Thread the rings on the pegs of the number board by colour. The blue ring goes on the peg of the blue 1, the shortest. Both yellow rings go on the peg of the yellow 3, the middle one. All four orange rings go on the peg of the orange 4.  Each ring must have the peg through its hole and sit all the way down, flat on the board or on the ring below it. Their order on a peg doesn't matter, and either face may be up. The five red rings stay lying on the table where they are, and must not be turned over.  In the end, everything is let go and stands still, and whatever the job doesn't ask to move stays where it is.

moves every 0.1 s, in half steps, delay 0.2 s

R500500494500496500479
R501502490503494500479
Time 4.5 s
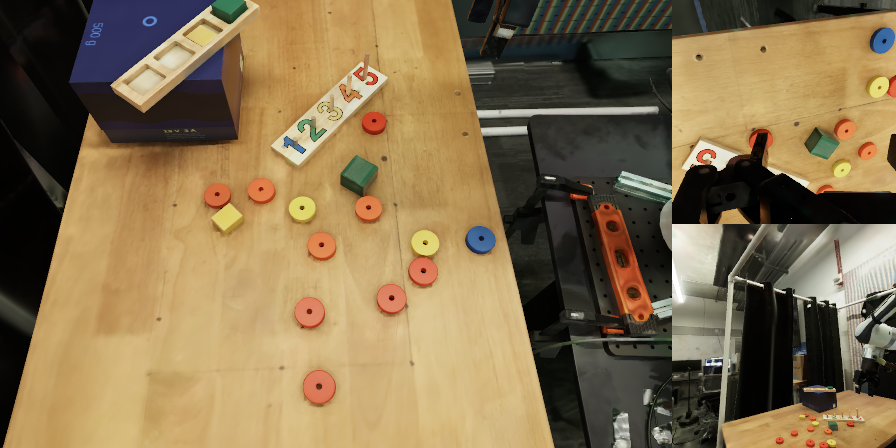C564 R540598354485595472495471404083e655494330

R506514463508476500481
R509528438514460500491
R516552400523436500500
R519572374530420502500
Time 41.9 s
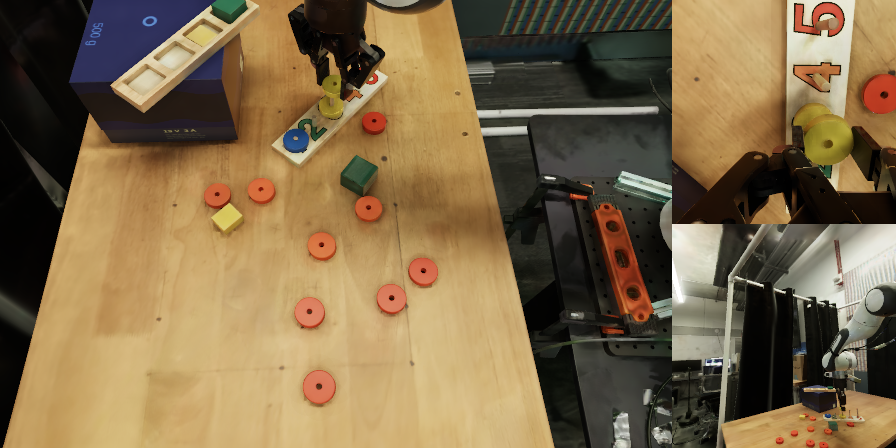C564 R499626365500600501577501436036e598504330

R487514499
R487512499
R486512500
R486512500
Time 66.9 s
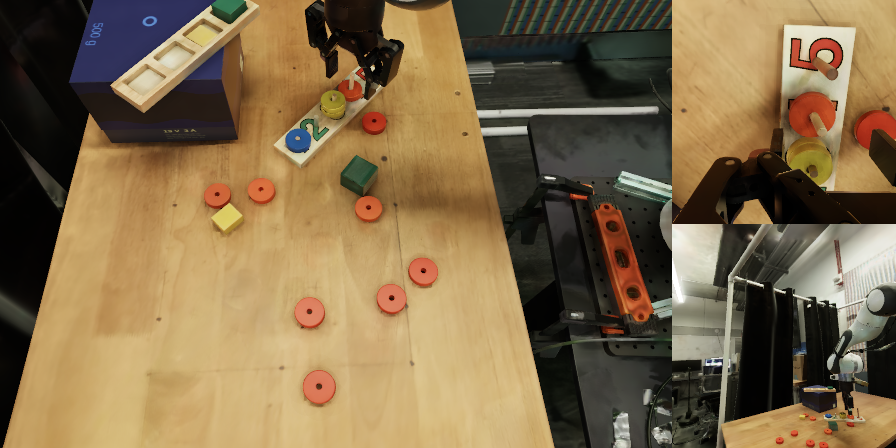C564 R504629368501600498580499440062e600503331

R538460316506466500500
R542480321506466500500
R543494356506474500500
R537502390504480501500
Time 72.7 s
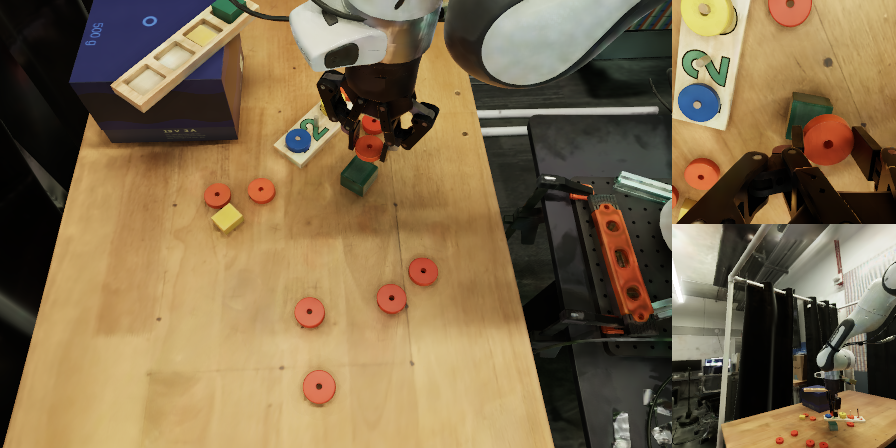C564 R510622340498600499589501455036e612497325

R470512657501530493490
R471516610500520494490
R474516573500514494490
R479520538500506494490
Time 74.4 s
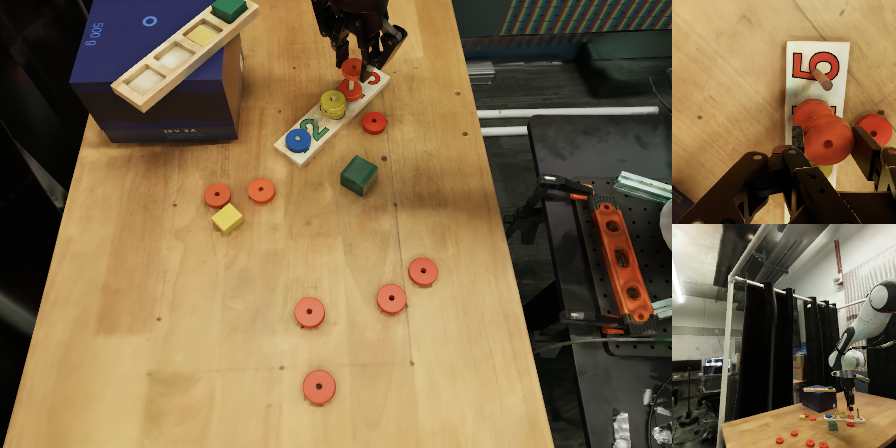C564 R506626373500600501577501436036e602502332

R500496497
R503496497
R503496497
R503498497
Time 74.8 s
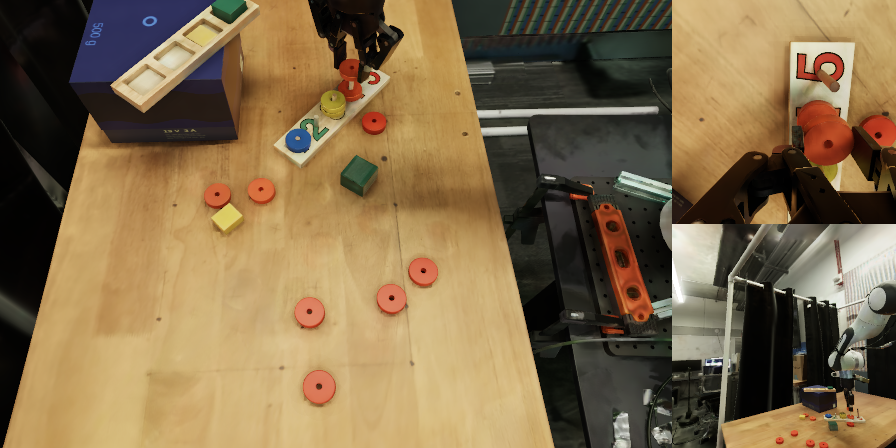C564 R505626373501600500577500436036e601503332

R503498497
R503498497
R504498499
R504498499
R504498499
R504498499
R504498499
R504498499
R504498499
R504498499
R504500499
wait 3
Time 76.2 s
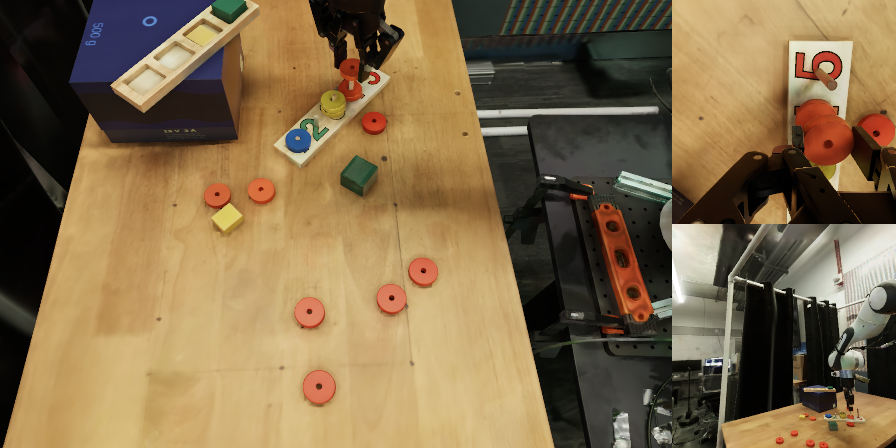C564 R505626373500600500577500436036e601503332

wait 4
R497500503
R497502503
R497502503
R497502503
R497504503
R497504503
R497504503
R497506503
R497506503
R497506503
R497508503
R497508503
R497508503
R497508500
R497506500
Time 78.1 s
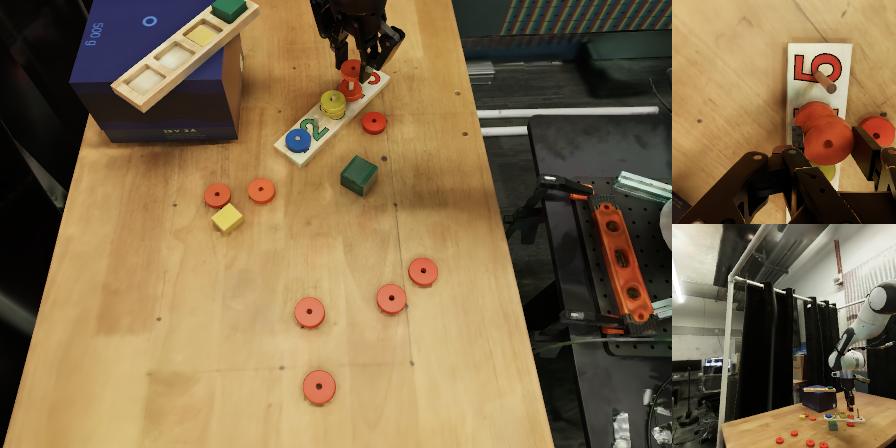C564 R505627373501600500577500436036e601503332

R496510499
R496514499
R494514497
R496516496
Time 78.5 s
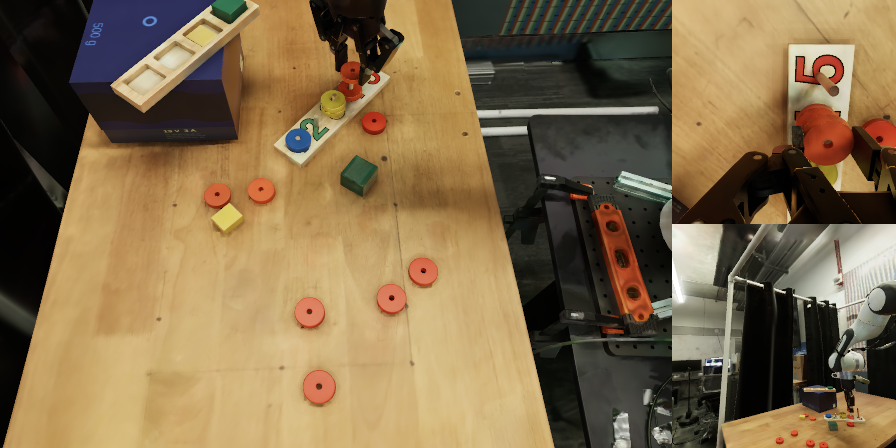C564 R505628374501600501577500436036e600504332

R496516496
R496514496
R497514497
R499516496
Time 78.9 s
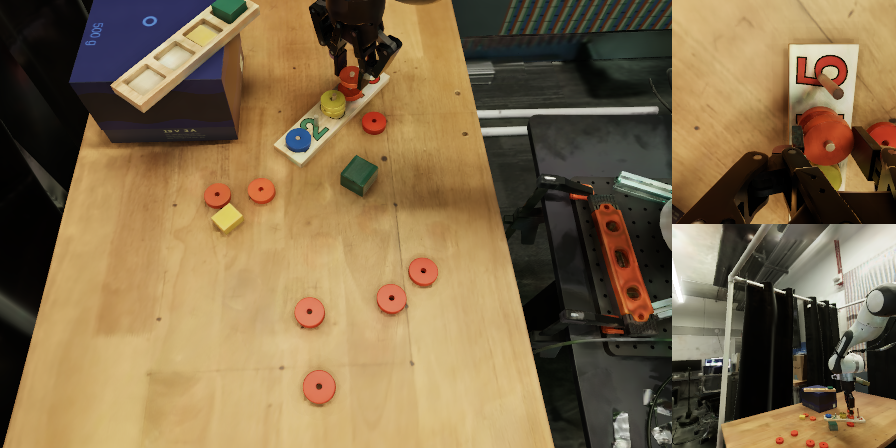C564 R505630374501600501576500436036e599504332

R499514496
R499512496
R499510496
R499506496
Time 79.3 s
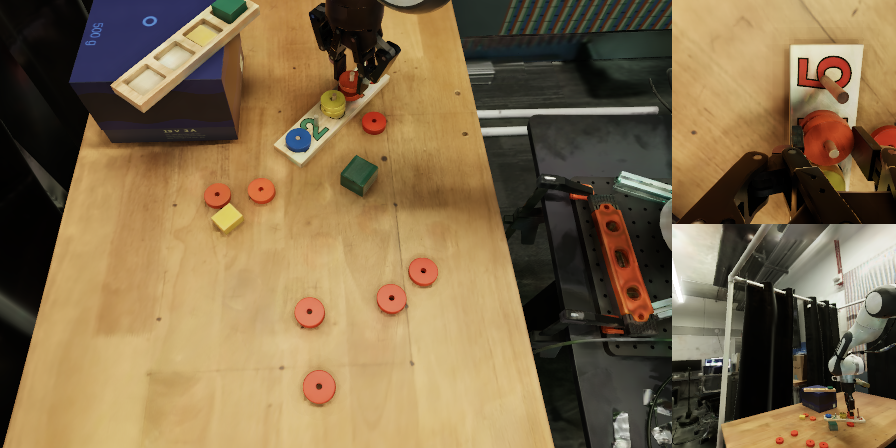C564 R505633374501600501576500435036e597505332

R499504496
R499502496
R499500496
R499500496
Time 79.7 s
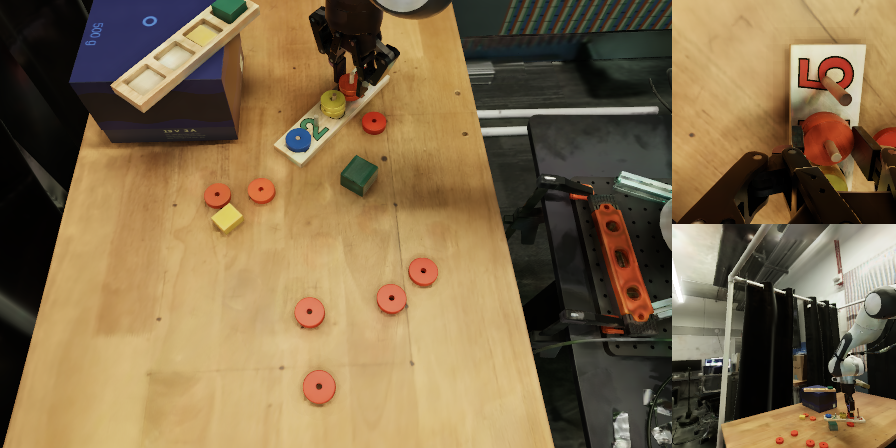C564 R505634374501600501576500435036e597505332

hold
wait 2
R501498499499498501518
R501498499499498501518
R501498499500498500518
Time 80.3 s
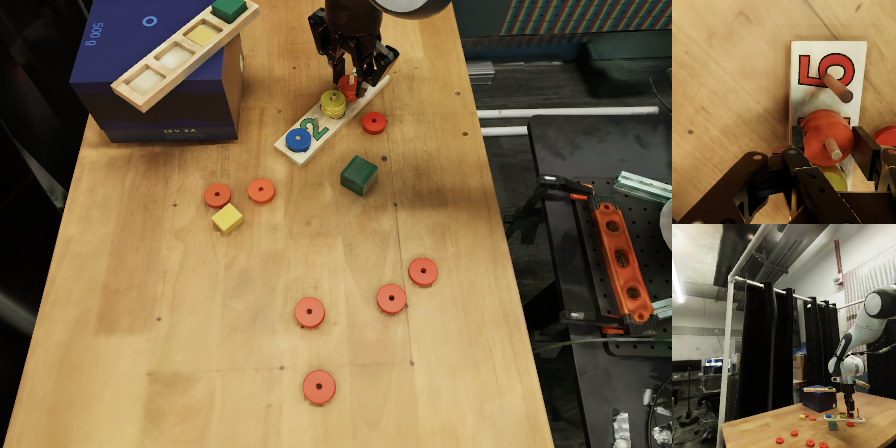C564 R505634373500600500577500436036e597506332

R503498500500500500512
hold
hold
hold
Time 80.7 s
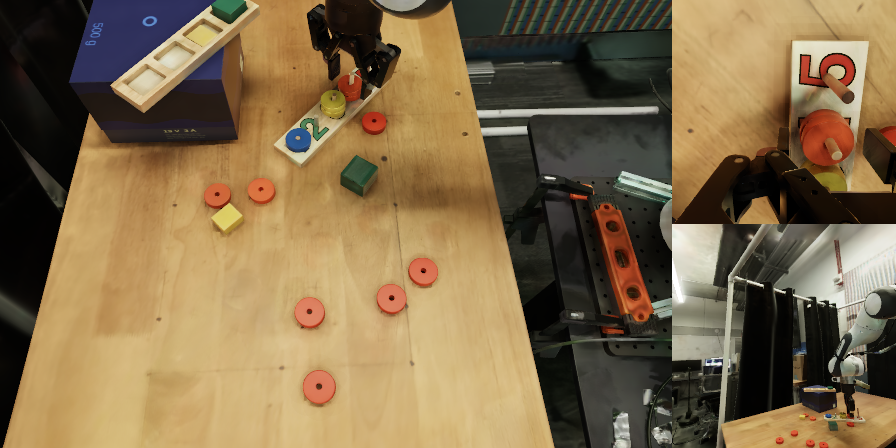C564 R505634373500600500577500436054e597505332

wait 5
R504488499
R506480497
R500466489
R496454479501504499500
R473458450500512497500
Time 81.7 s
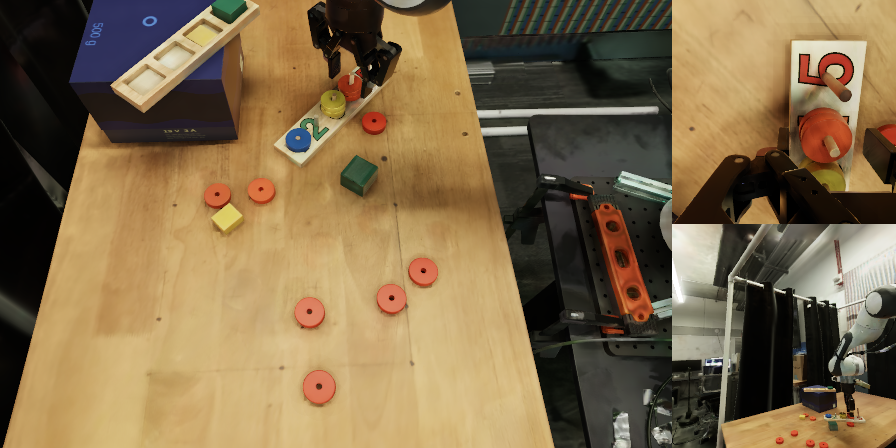C564 R504633373499600500577500436054e598505332

R452466423500518494500
R421480389500524494500
R399492369501530493500
R385502358504534493500
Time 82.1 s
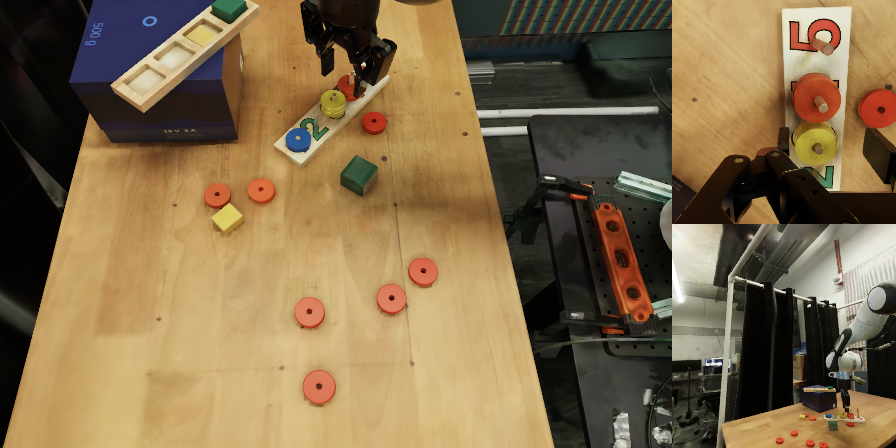C564 R501627366497600499574501432054e599504330

R378512357504536493500
R387520375504534493500
R397526393503532492500
R420544428503524492500
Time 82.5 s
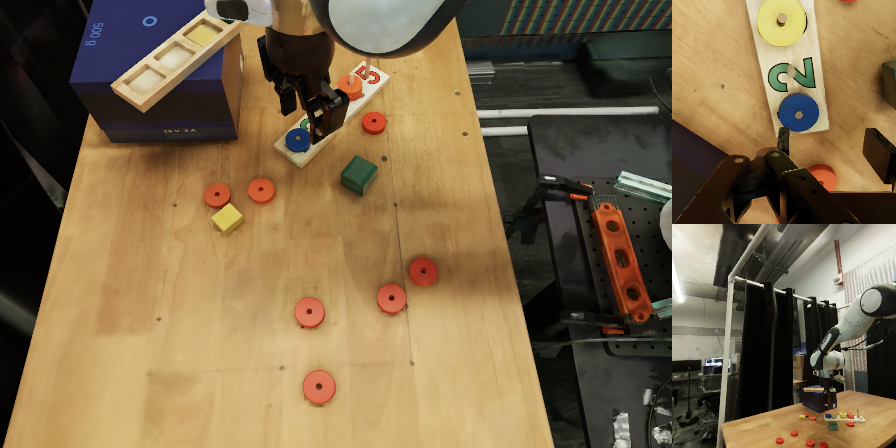C564 R486624343497600498562501422054e594507325

R437562453503518492500
R458576477501512493500
R473580490503508494500
R479566496501506496500
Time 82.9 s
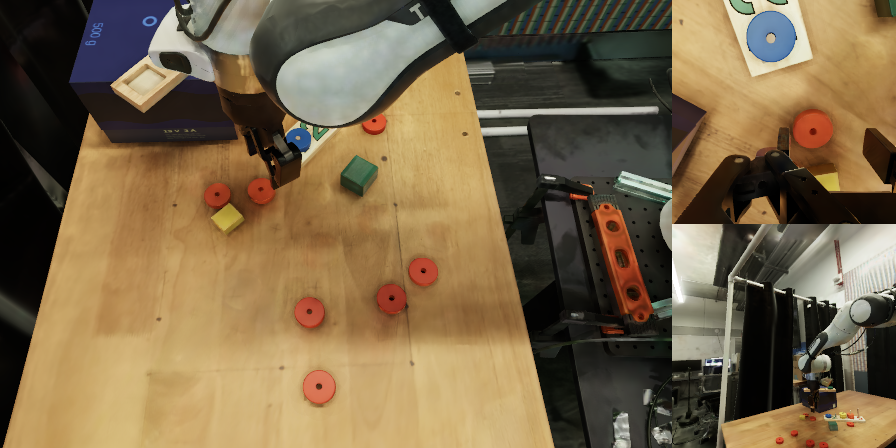C564 R477629331498600499554500416054e586512320

R479550496
R479534496
R479524496
R480518494
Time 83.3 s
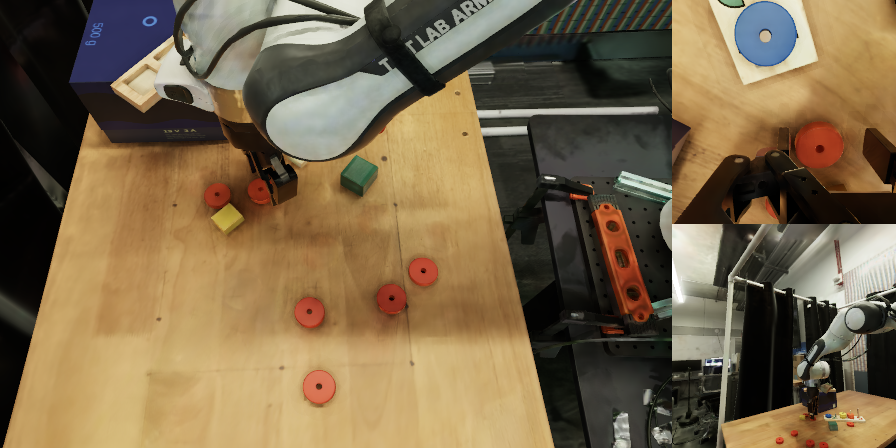C564 R476637331500600499553499415054e582517320

R480516494
R482514496
R483514494
R483516494
R483516494
R484514496
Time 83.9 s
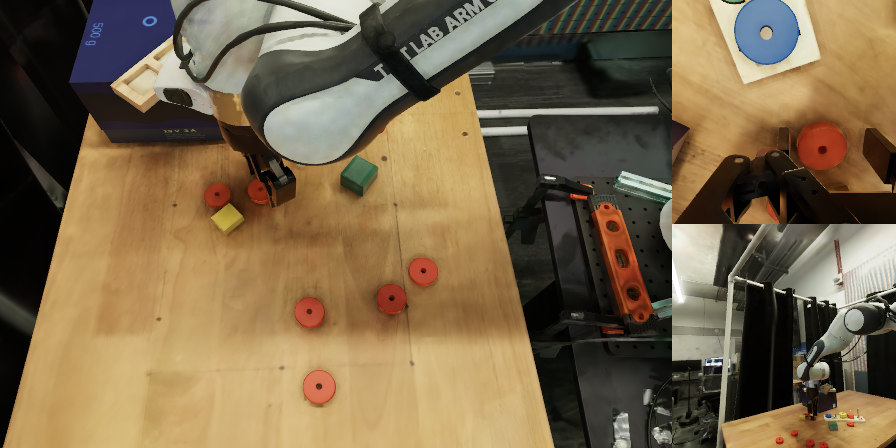C564 R476638331500600499552499415054e581517320

R489510497
R494504497
hold
R503496497
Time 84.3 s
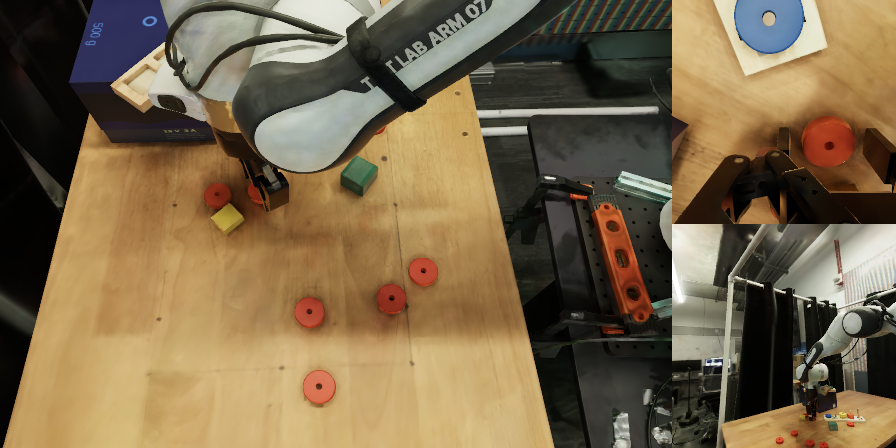C564 R474640331500600499551500414054e579519319

R506496500
R508496500
R507496501
R507496501
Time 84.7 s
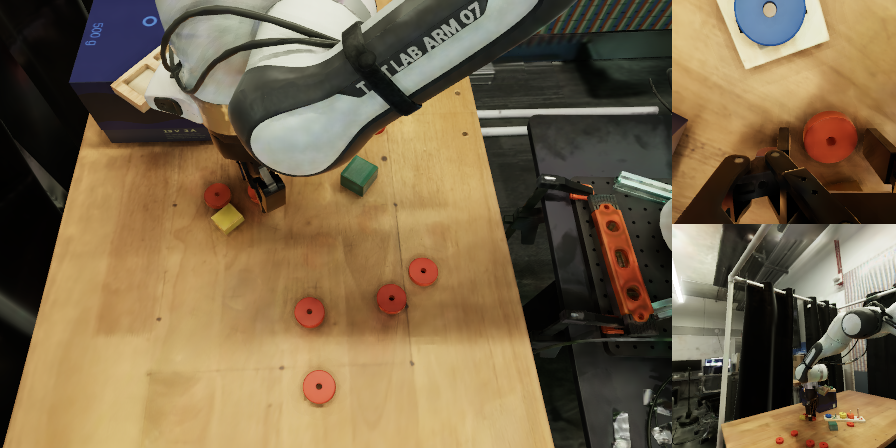C564 R473640330500600500551500414054e579520319

R504496501
R504496501
R504496501
R504496501
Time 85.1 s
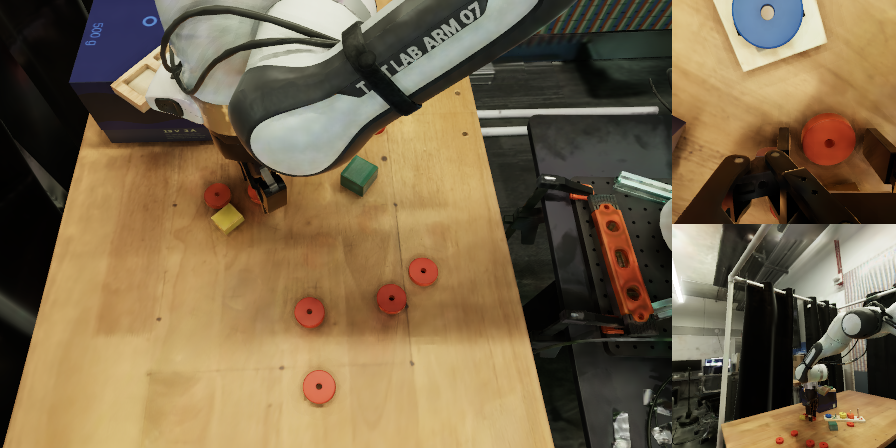C564 R473640330501600499551499414054e579520319

R503496500
R503496500
hold
hold
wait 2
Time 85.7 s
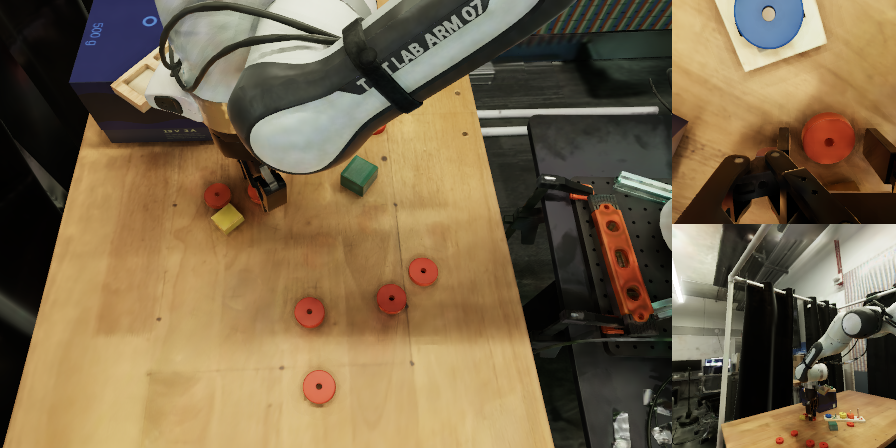C564 R473640330500600500551499414054e579520319

hold
R503502500500500500460
R503502500500500500460
R503502500500500500460
R503500500501500501460
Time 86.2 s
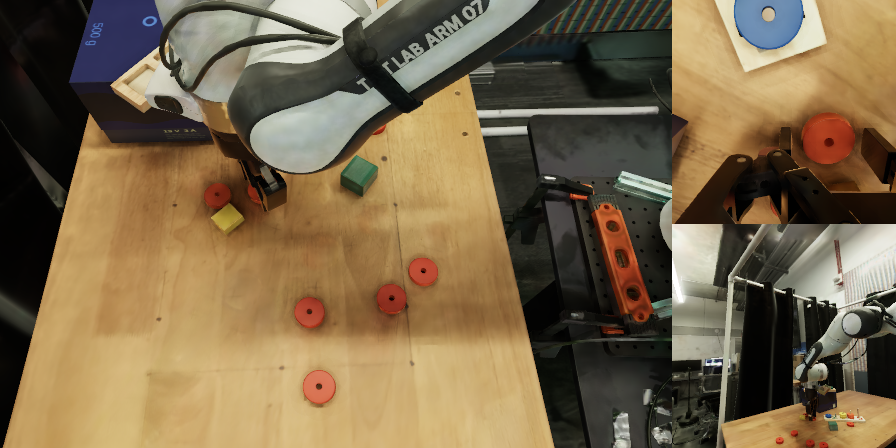C564 R473640330501600500551499414047e579520319

R500500500501500501464
R500500500501500501464
R499500501501500501464
hold
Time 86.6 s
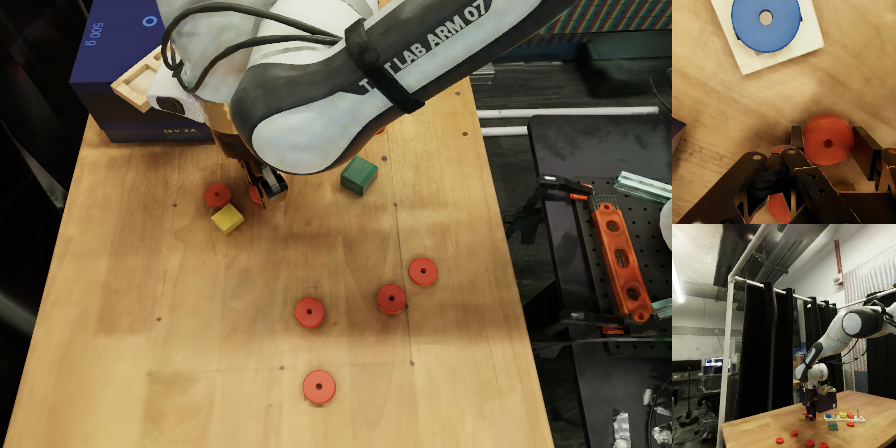C564 R474640330501600500551499414037e579519319

hold
R496500501
hold
R504490504
R510480507
R527458527500494500490
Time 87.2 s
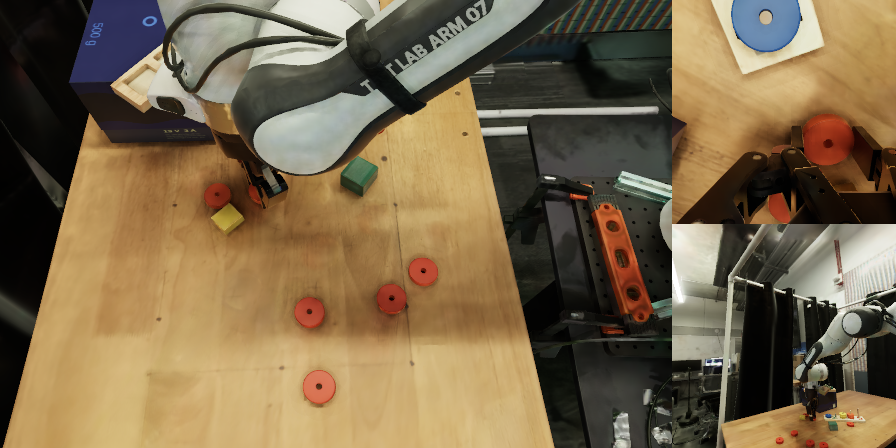C564 R474640330500600500551500414037e580519319

R539438545500488500490
R562424577501480499490
R580416601500472497490
R600430623499468496490
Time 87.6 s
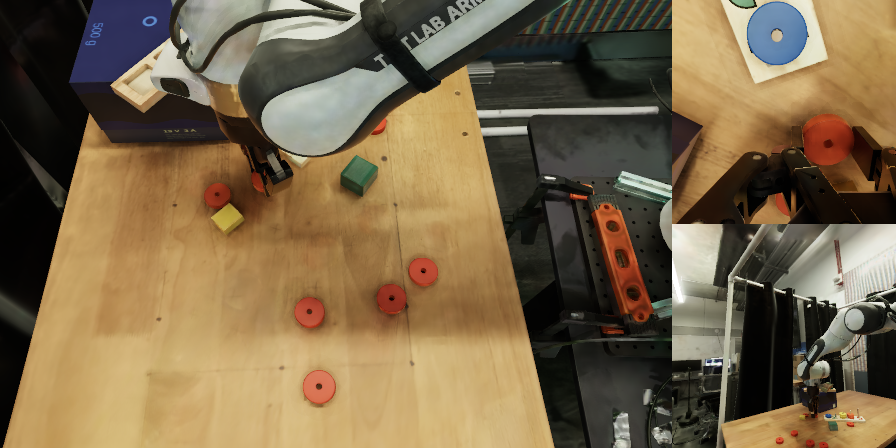C564 R476633335499600501553501415037e584515321

R611446635499464496490
R617468635499462496490
R615484628499462496490
R599494605497466497490
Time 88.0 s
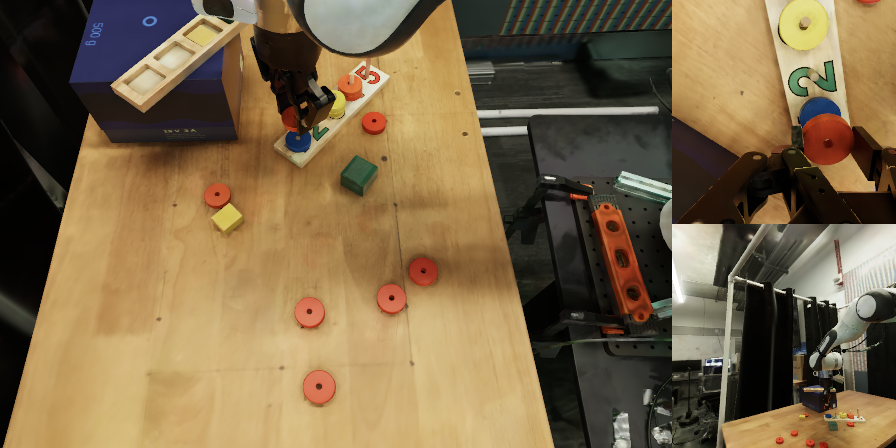C564 R488625353499600501563501422037e593508326

R579496588499470499490
R552498558500476500490
R531498537501480501490
R513504518501486501490
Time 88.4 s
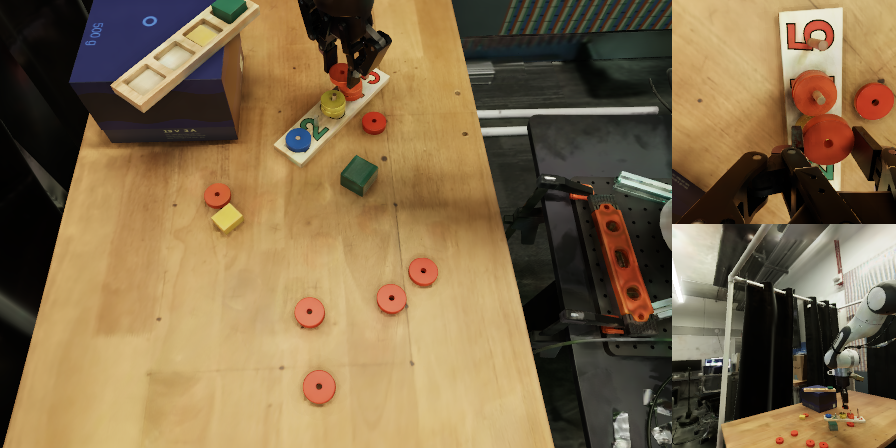C564 R502624370501600499573499431037e600503331

R503508511501490501490
R499510510501492501490
R497510508501492501490
R496508510501492501490
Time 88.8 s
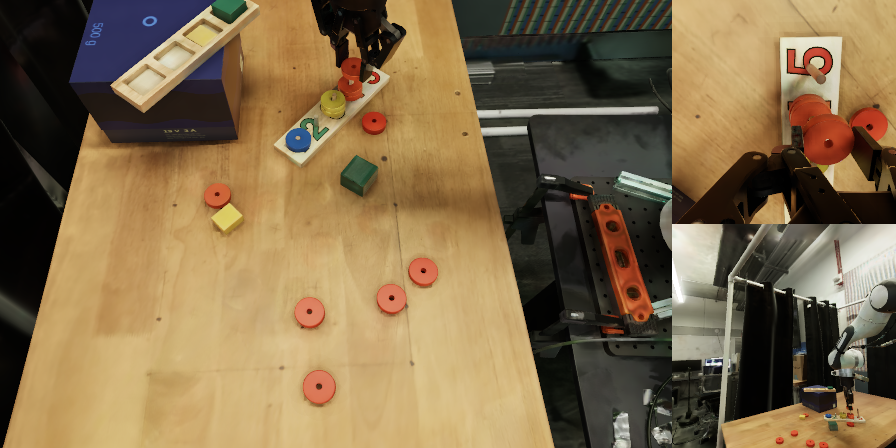C564 R506625372501600499575499434037e602502332

R493504510501494501490
R493502510501494501490
R493500510
R493500510
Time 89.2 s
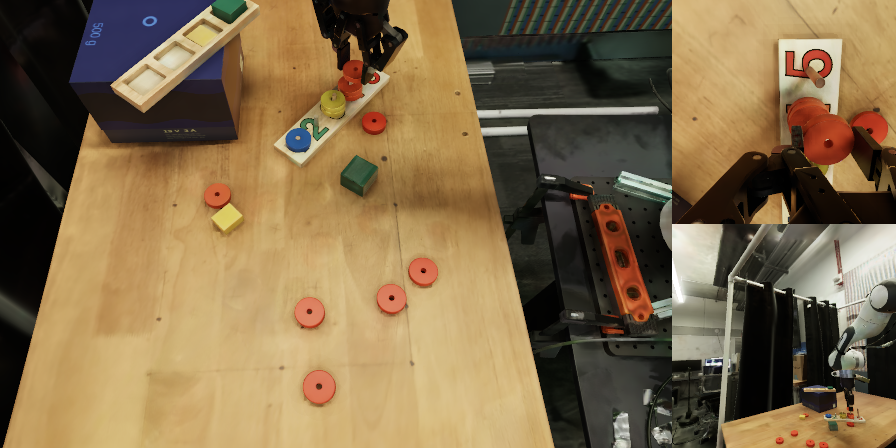C564 R506626372500600500576499435037e602502332

R494500508
R493502507
R493502504
R494502503
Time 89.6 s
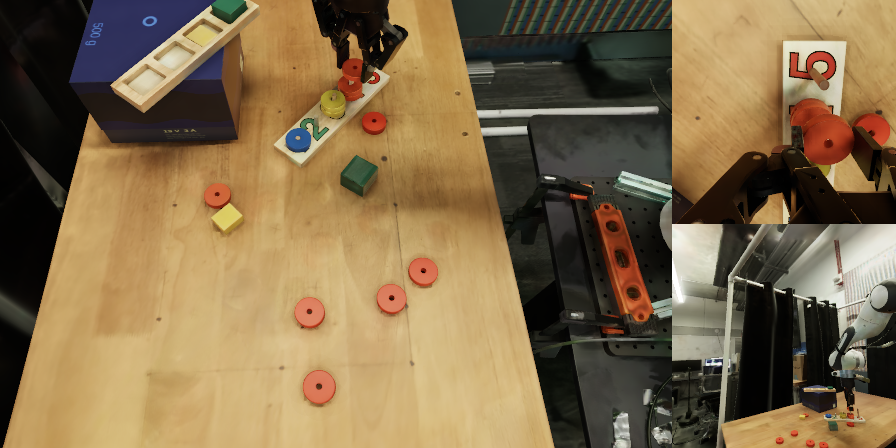C564 R506625373500600500577500436037e602502332

R493500501
R494500503
R494502503
R496502501
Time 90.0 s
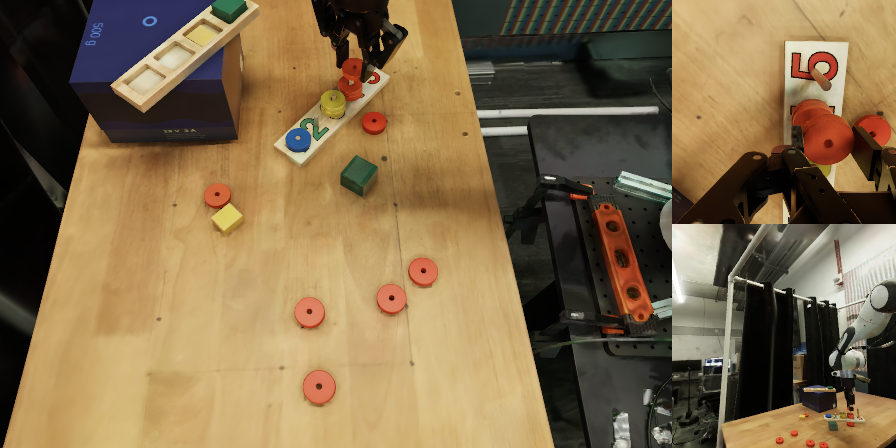C564 R506625373500600500578500437037e602502332

hold
hold
hold
hold
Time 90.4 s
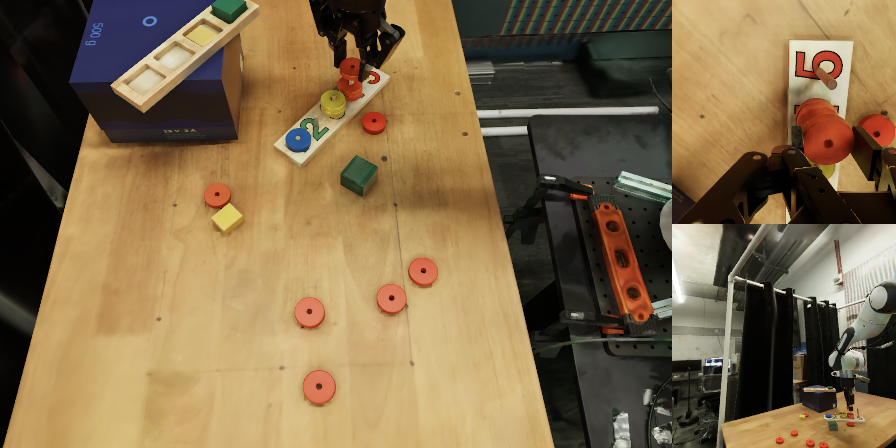C564 R505626373500600500578500437037e601503332

hold
hold
R504498499
R504498499
R504498499
R504498499
R504498499
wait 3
R501498501
R500500503
hold
hold
R500502500
hold
hold
R499504499
R499504499
R499506499
R499506499
R499506499
R499508499
R499508499
R499508499
R499508499
R497508500
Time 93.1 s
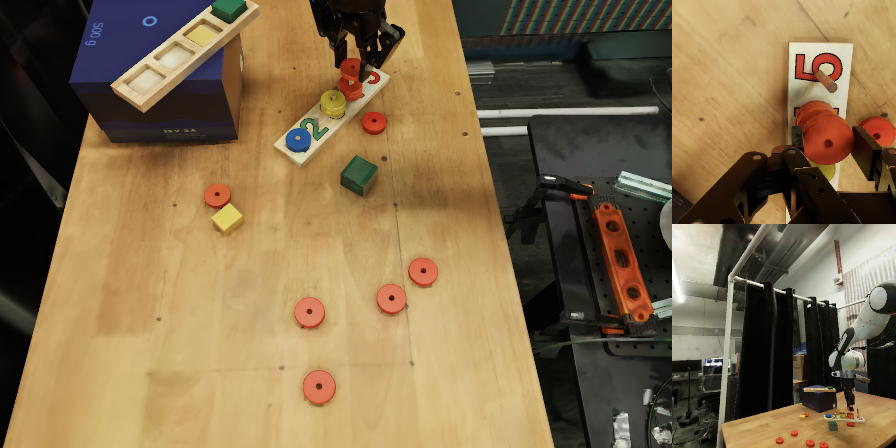C564 R505626374500600500578500437037e601503332

R496510499
R496516499
R494520497
R494526497
R494528497
R494522497
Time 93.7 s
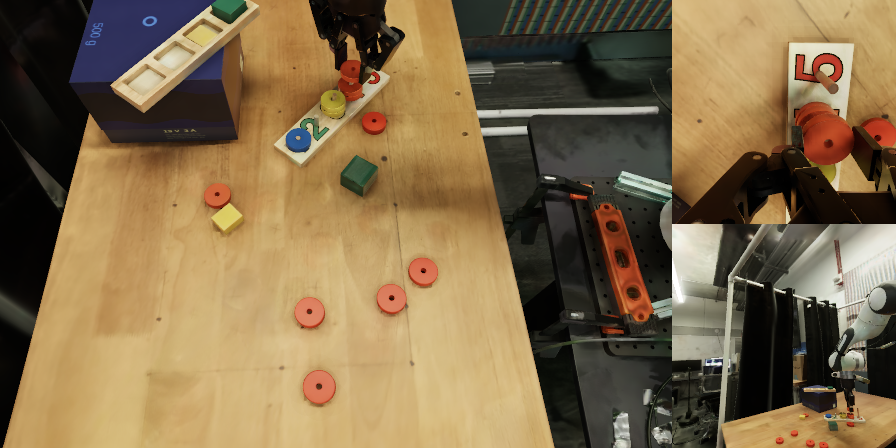C564 R505628373501600500577500437037e600503332

R494516497
R496508499
R496502499
R496500499
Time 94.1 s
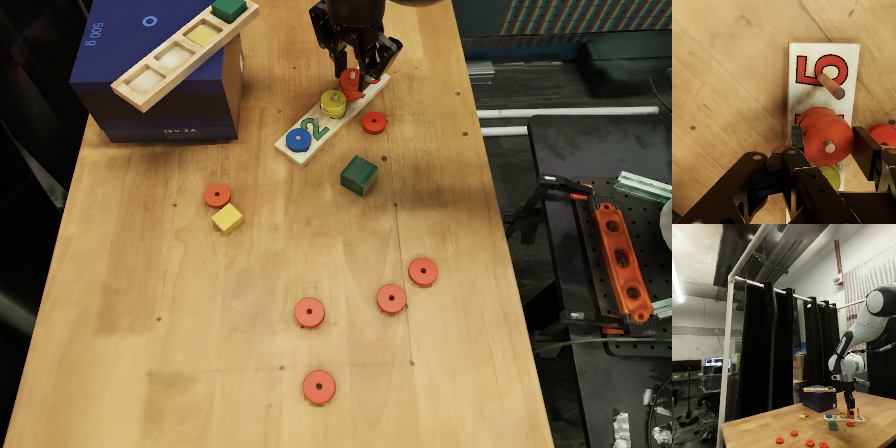C564 R505631373501600500577499437037e598504332

R496500499
R496500499
hold
hold
hold
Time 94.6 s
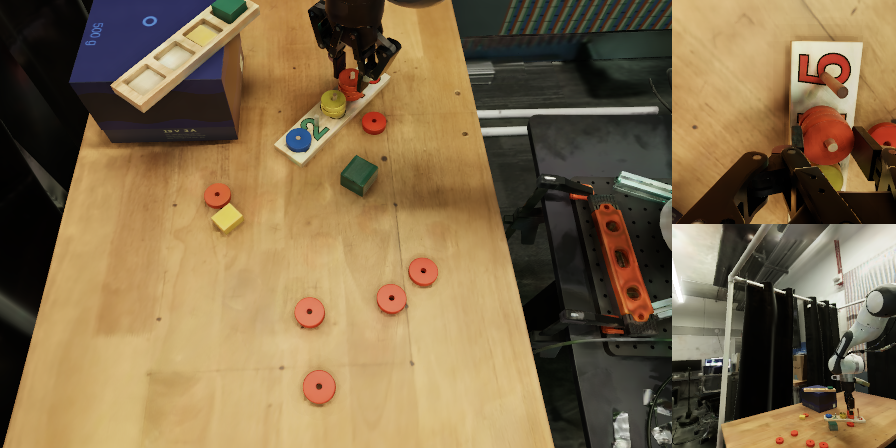C564 R505631373501600500577500436037e598505332

hold
R501500499500498500517
R501500499499500499517
R501500499499500499517
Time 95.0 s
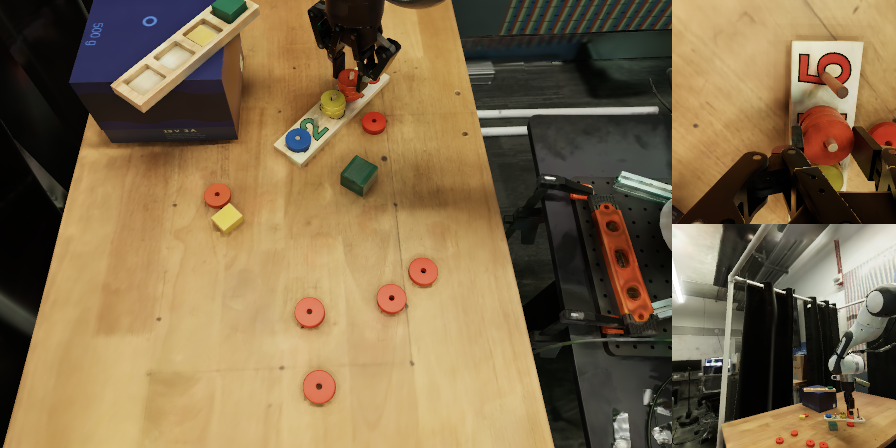C564 R505631373500600500577500437037e598505332

R500500500500500500511
hold
hold
hold
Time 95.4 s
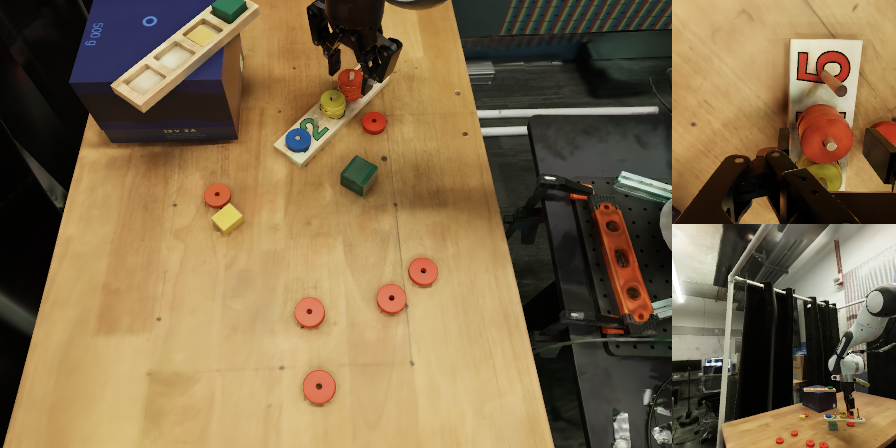C564 R505631373500600500578500437054e598505332

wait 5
R500490497500502500500
R501480496
R492464483500514500500
R482450473500524500500
R461450452500544497500
R442456436499560496500
R420472416500578494500
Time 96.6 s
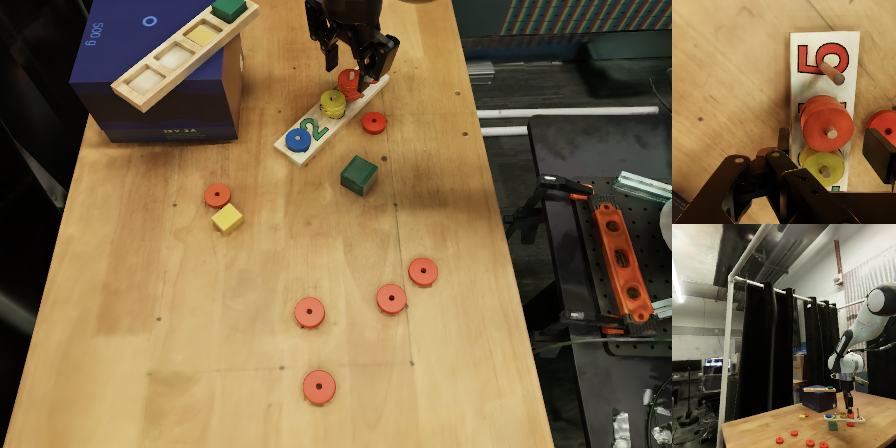C564 R503628372498600500573501432054e599504332

R401486406500592494500
R384500395500606494500
R376508389500614494500
R373510392500616494500
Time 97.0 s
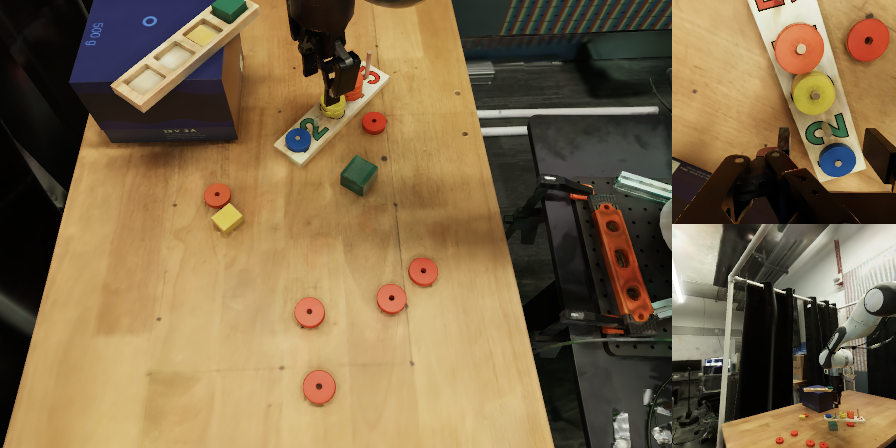C564 R492623359498600499543500410054e596505328

R373508395501616493500
R383506408501608493500
R390506418501600493500
R408514433504584493500
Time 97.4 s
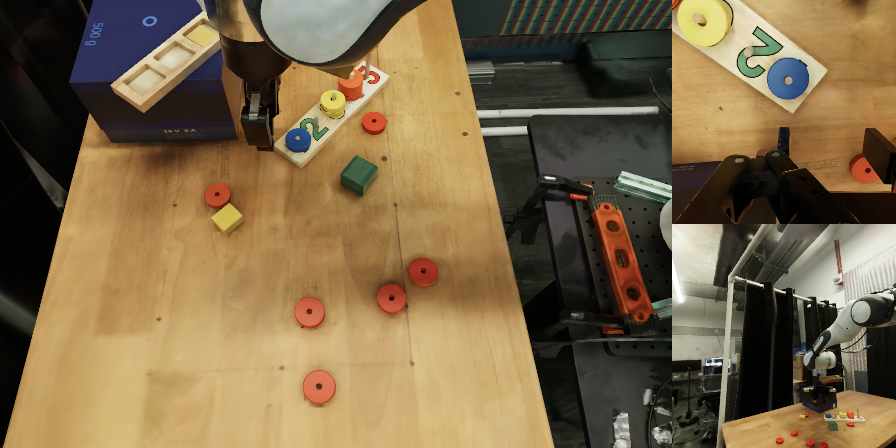C564 R475623341497600498488498401054e587512322

R422522447504570493500
R445546464504548493500
R460564477504534493500
R476574490504522493500
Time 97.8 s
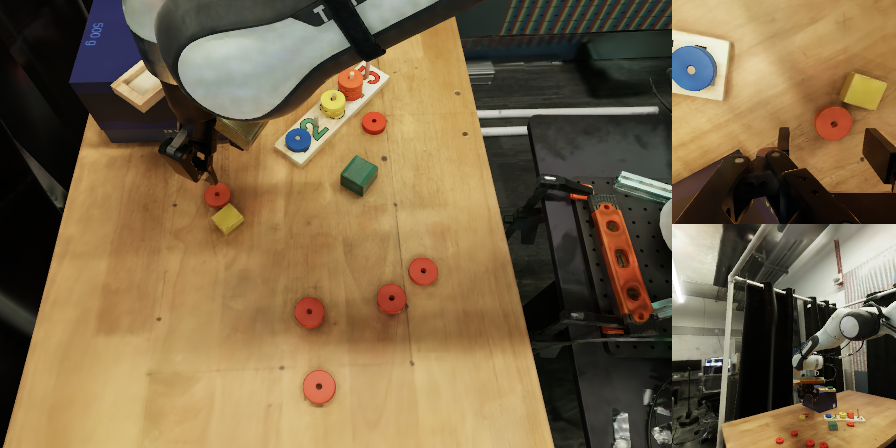C564 R463625330498600498450497413054e578521317

R484572496504514496500
R487554499504508499500
R487536499504506499500
R489518497504506499500
